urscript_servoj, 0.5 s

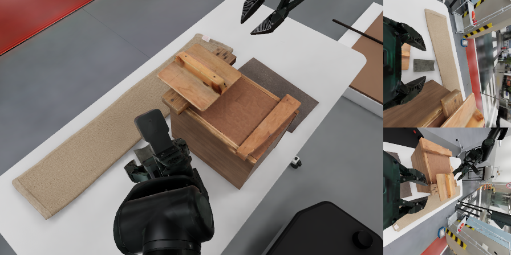R joints -48 -51 32 -106 -26 44 60, 535 -138 286, 27 73 -63, 96 -26 11, 38. L joints -52 65 -66 -113 92 32 36, 532 220 127, 67 -18 -72, -27 -96 -1, 84. Camera 234 389 780, 36 -38 -85, -73 -68 0
servoj([-0.8332, -0.8844, 0.5632, -1.8506, -0.4545, 0.7646, 1.0438]) # right
rq_move(153) # right
servoj([-0.9134, 1.1350, -1.1512, -1.9730, 1.6099, 0.5559, 0.6256]) # left
rq_move(31) # left

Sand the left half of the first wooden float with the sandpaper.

servoj([-1.0143, -0.7838, 0.7161, -1.6910, -0.3472, 0.7148, 1.2122]) # right
rq_move(154) # right
servoj([-0.7973, 1.0540, -1.1440, -1.8799, 1.4813, 0.4958, 0.5811]) # left
